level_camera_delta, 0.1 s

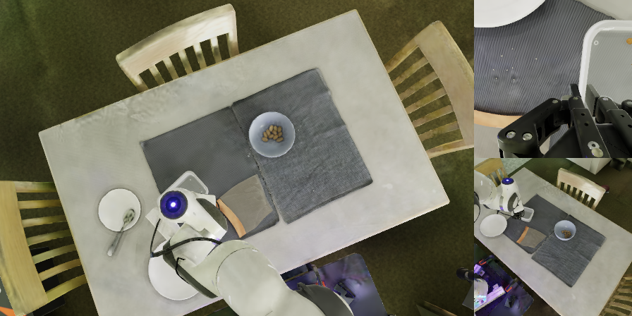R -145 1247 21, 1 100 0, -69 1 73, 14. Camera 1294, 0 99 14, 100 0 0

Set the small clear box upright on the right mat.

R500501499501500501486
